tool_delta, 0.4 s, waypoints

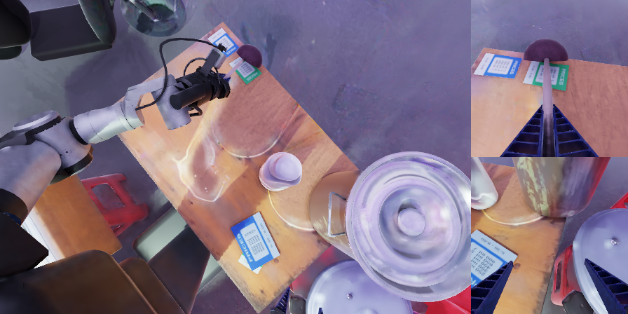R 204 640 -335, 43 60 68, 85 -1 -53, 103. L -24 663 365, 50 61 61, 78 -1 -63, 14. Camera 761, 1 99 13, 100 -1 0

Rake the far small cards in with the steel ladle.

L473503486500498500486
